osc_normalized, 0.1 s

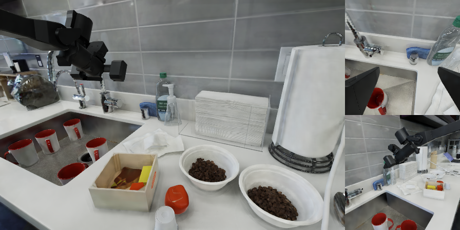R 510 126 231, 79 20 -58, 24 -97 -2, 86. Camera 70 -365 357, 80 44 -41, 46 -88 -5

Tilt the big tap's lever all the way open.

[0.086, 0.162, -0.130, 0.001, -0.013, 0.062, -1.00]
